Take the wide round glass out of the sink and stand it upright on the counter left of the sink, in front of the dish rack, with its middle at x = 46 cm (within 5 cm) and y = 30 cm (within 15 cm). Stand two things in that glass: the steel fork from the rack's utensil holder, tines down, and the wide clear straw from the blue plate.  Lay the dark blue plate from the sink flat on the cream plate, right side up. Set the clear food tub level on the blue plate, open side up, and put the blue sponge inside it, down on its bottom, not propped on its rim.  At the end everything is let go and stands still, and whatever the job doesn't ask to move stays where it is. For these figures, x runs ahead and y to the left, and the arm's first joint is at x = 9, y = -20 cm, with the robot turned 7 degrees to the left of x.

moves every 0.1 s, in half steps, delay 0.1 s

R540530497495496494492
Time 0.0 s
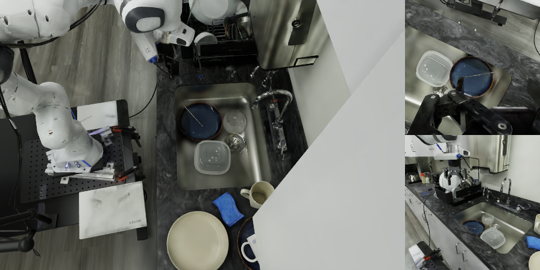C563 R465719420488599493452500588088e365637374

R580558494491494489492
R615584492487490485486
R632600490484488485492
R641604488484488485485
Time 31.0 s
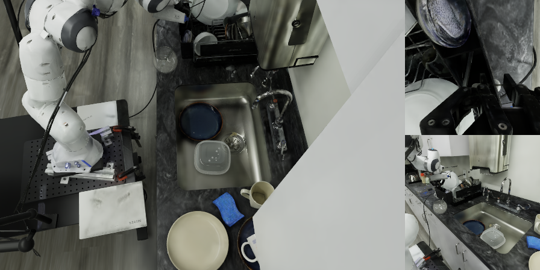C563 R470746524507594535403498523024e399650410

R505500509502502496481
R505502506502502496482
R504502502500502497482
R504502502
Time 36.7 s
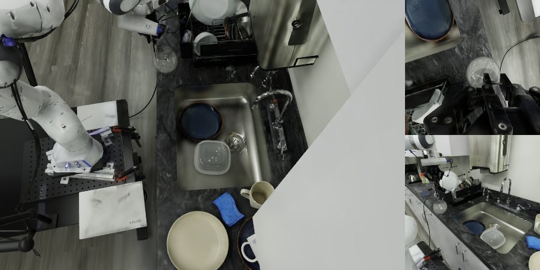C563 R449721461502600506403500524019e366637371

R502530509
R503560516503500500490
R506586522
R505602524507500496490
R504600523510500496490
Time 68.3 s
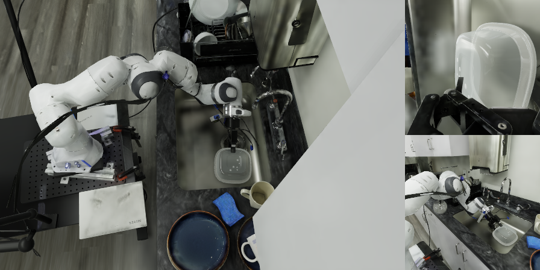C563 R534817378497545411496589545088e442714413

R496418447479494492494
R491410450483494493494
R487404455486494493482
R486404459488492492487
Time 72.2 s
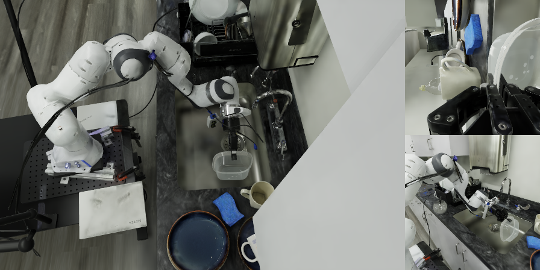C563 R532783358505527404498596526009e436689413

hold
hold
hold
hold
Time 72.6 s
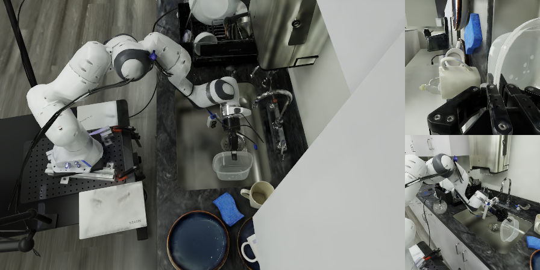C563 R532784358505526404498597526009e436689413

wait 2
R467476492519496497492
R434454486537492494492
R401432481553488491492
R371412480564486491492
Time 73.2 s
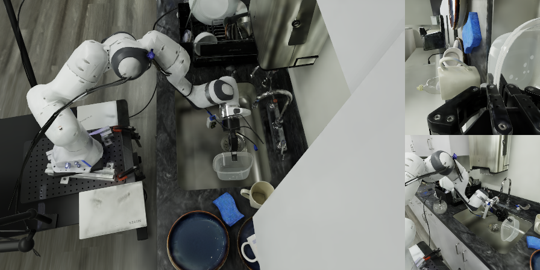C563 R532783357506529405499596529009e435686413

R353410478571486491492
R344418477574488491492
R358434457574496494492
R378446437574500496492
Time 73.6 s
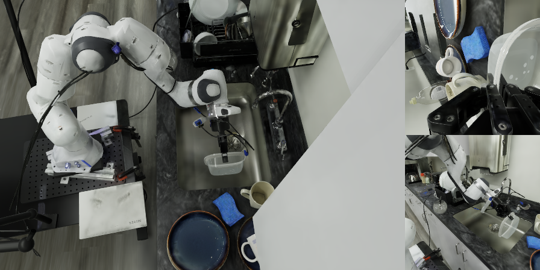C563 R520768350514556418503582557009e418657397

R408454410574506499492
R429458398572512500492
R445460392571514499492
R458460391568514499492
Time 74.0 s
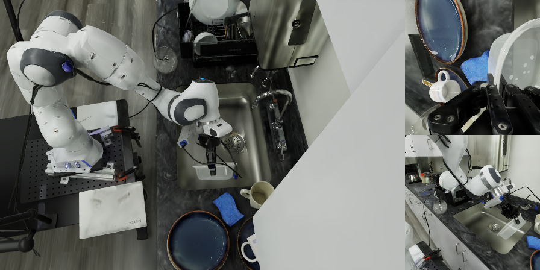C563 R509760333509580441508559581009e403643378

R465462393565514499492
R473458391564516497492
R479462388561516497492
R479466385558516497492
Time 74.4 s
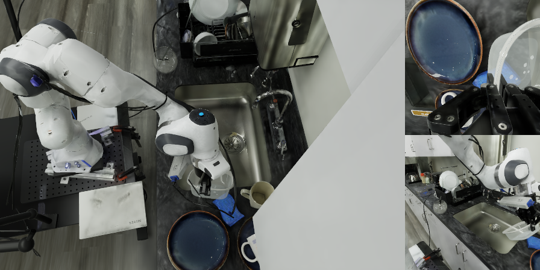C563 R503754313505595471518528594009e398642369

R472492383556518494492
R468516382553522491492
R461540380550526488492
R456554377549528486492
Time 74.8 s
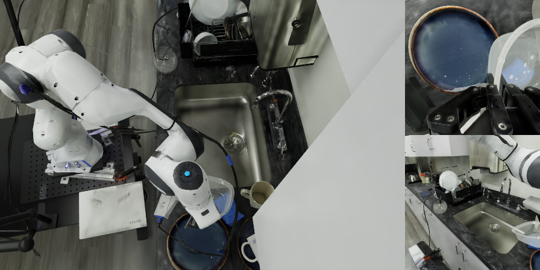C563 R497751294509600499531498595009e402644363

R454560375551528485492
R456560374551528482492
R466554391545524485492
R476546406538520485492
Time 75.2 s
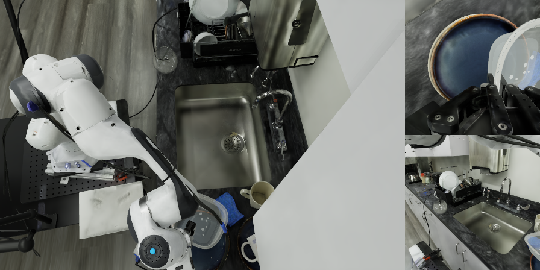C563 R487759275519596522545472585009e411651353

R493534437528514489492
R504522459522508492492
R513508481514504495492
R516500494509502495492
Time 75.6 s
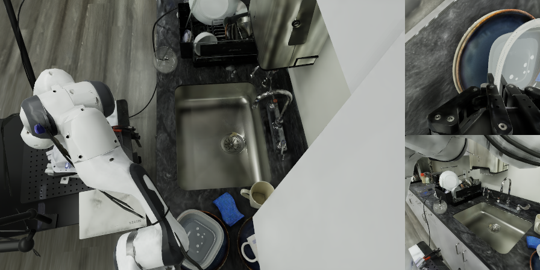C563 R483765264525591532550459576009e416658343

R514496501507500496492
R511494504506500495492
R508494503506500495492
R505494503505502496492
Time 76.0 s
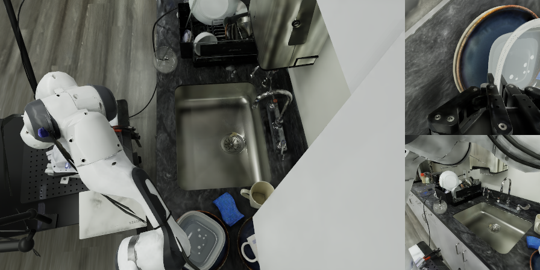C563 R484765263526591533550458576009e417660341

R503496503
R501496502
R503498503
hold
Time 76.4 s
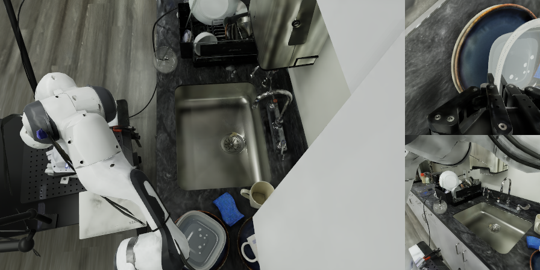C563 R484765263527590535550456575009e417660340

hold
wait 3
R500520500500498500492
R500540500499496498492
R502556499
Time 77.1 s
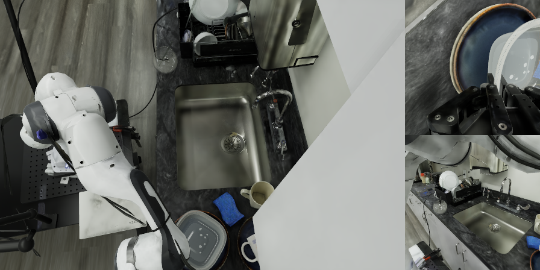C563 R485765264528589535549455575009e417660340

R500568494496496498492
R501566492495496497492
R499558490493498498492
R498538491
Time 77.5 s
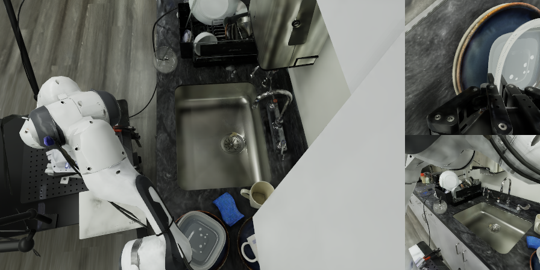C563 R485772264527589536548455575009e419663339

R496522493
R500510497496500498516
R503504500496500498516
R501504502496500498516
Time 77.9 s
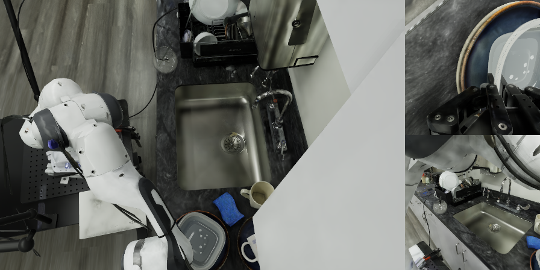C563 R485776264527589536547455576013e420664338

R500504500496500498507
R491478489
R482452479
R478428474494502500500
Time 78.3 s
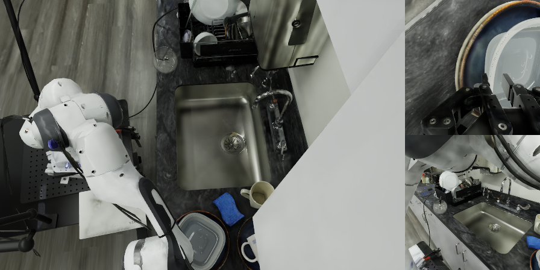C563 R486775264528589536547455576025e420664338

R473412478493504501500
R497418524482518510523
R524428567472532517523
R548452618463542519534
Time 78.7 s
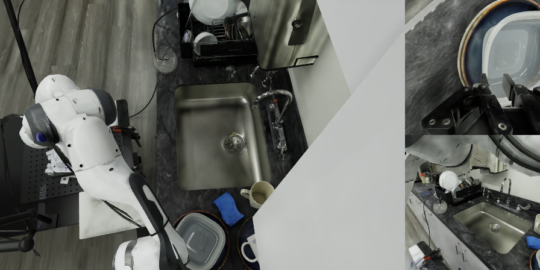C563 R485764260529591530551459576032e416660341

R556470655461544519524
R549486678462544517525
R536496684465542515516
R529498679465542512519
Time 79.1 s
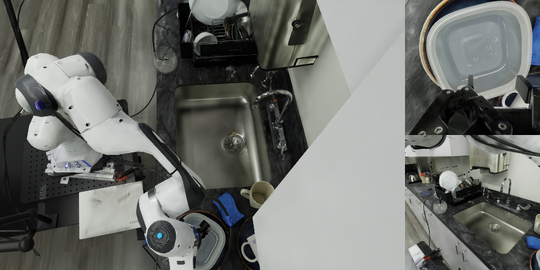C563 R498759279522597506570480569067e411649358

R526500669467540511510
R512500623477528504509
R527508612481524503506
R541518605483522502506
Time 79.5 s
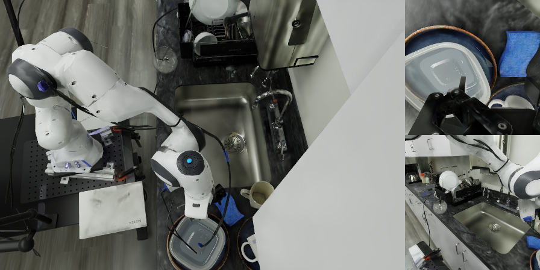C563 R505759302515598487582496557082e405645369

R555530590486516502505
R564542576489510499500
R555542545490504501500
R547538523492502499500
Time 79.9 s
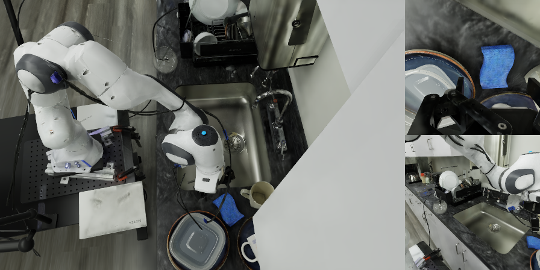C563 R513762317512598482586499551088e408646374

R533526508494502500500
R521514503
R513508499
R508504501
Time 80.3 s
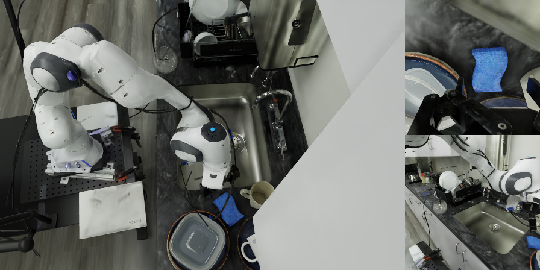C563 R517765319511597480586500551088e413648376

R506504500
R504504502
R504504502
R504504502
R503504503
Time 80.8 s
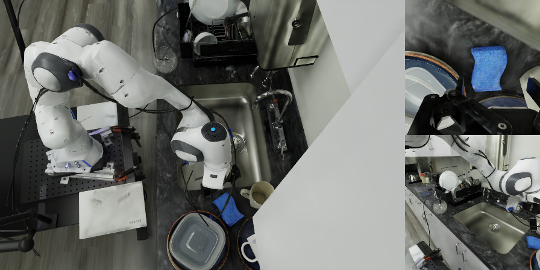C563 R517765319512597479586500550088e413649377

R503502503
hold
hold
hold
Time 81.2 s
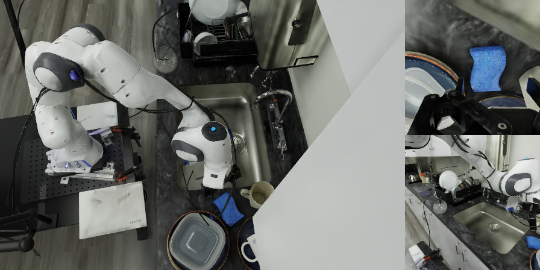C563 R518766319512597479586500550088e414649377

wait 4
R506528492500498500500
R515556487500496500500
R521584479500492500500
R526600472498490501500
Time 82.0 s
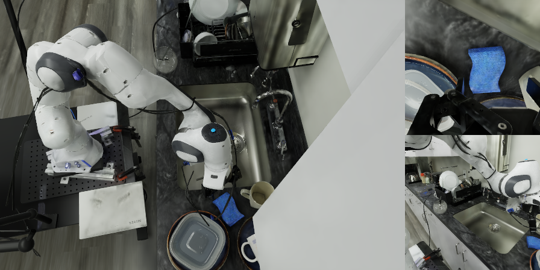C563 R519769319513597479587499550088e416651377

R526600469498490501500
R527590471498490501500
R526578475498492501500
R524568479501492502500
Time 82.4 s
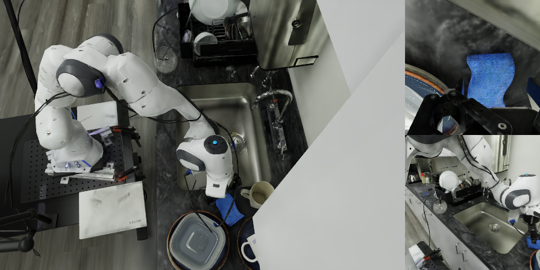C563 R521783316513597479586500552088e425657377

R521544484501494502500
R516524488
R512508492502494499460
R510502496502494499460
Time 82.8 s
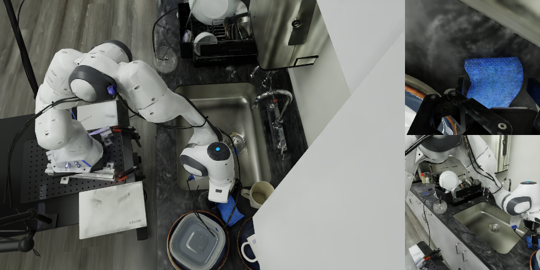C563 R522789314512597478585501552087e430662376

R507502499503494500460
R504502499503496500460
R502502499503498500460
R500502500501498502460
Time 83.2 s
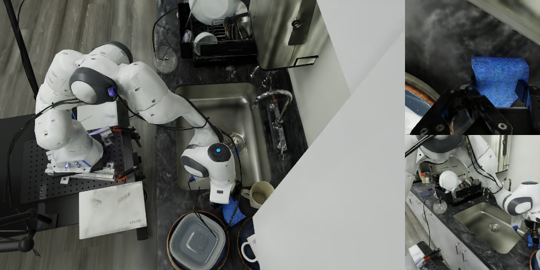C563 R524789313513597479584500554054e430662375

R498502501501500502460
R497500503500500500460
R497500503500500500460
hold
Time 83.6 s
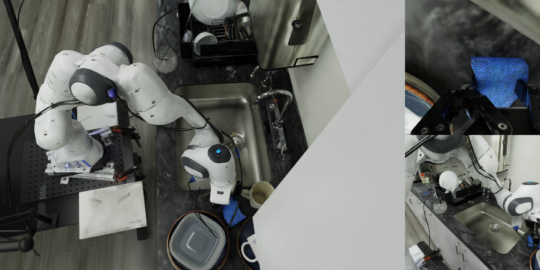C563 R524790313514597479584500554054e430662375

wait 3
R488480511
R479458521
R476432527
R470410532
R451394517500494503490
R433386500503488503490
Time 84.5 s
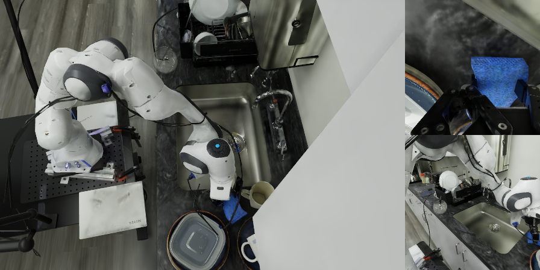C563 R524782315515597479583499556054e426658376

R415388482503482503490
R403390468503476503490
R397414452503470503490
R396438439503466503490
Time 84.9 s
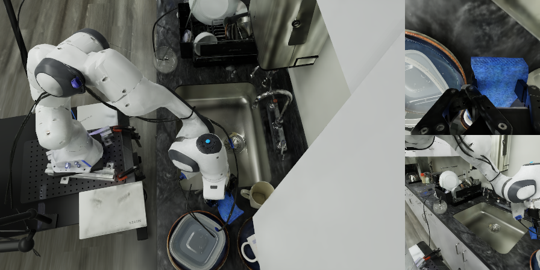C563 R516767311516597480577500563054e414649373

R396466421503464503490
R400484407503464503490
R406494399501464502490
R413498398503464500490
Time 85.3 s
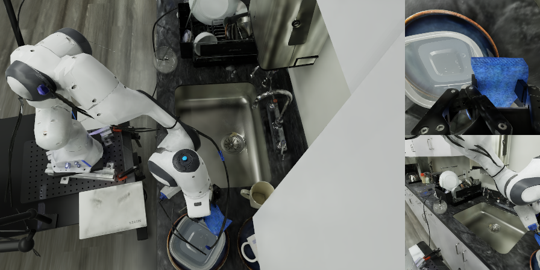C563 R503761297518597483565501576054e404644366

R430500415502468499490
R444500430502472499490
R462498456502478499490
R473498473503484500490
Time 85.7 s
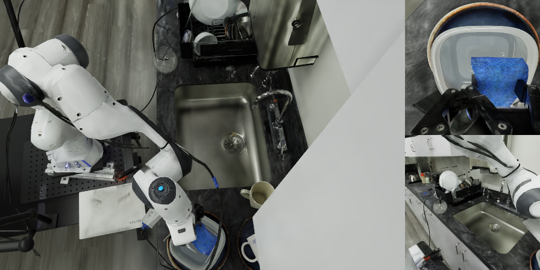C563 R493762283520597486554501584054e402644362

R486498491503490500490
R494498500503494500490
R498496504
R498496504
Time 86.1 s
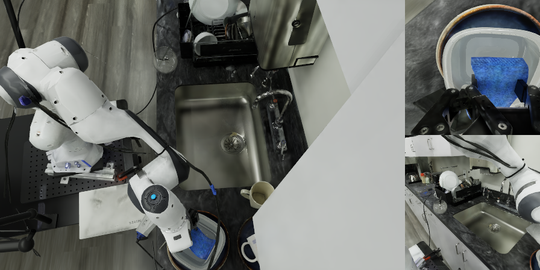C563 R489762279521597487548501588054e402644361

R497496503
R497496503
R498496501
R498494501
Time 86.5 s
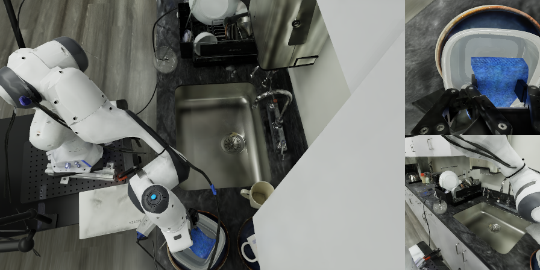C563 R489762279521597488547501588054e402644361

R500494500
R500496500
hold
hold
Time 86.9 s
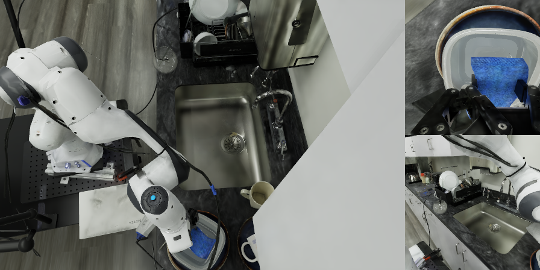C563 R489761279521597488547500588053e401644360

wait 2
R505524503
R510548505501496502490
R510572502
R505588496
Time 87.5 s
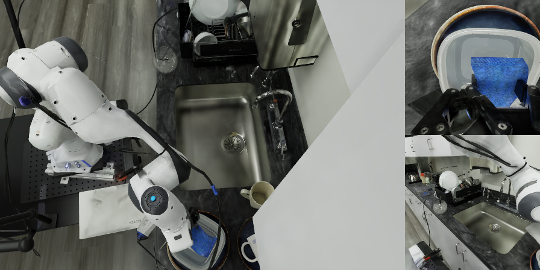C563 R490763281522597491546498589053e402644360

R502592487
R503590482494500502490
R501576480493502501490
R503564479493502501490
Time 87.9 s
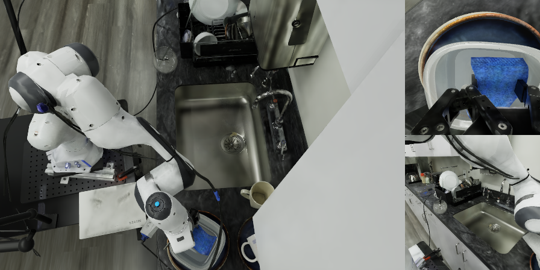C563 R490773283522597493545496589053e408647359

R503542479493502501490
R504526480493502501490
R506514479492500499521
R506510479492500499521
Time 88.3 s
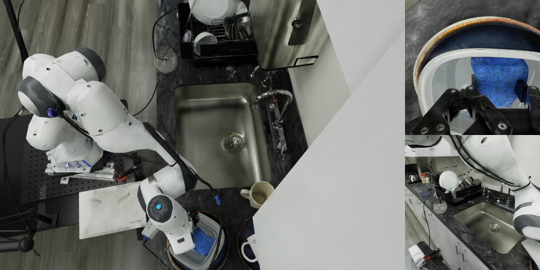C563 R490780282521598493545496589053e412650358

R504510480492502499521
R503510482493502501514
R504510486
R502510490
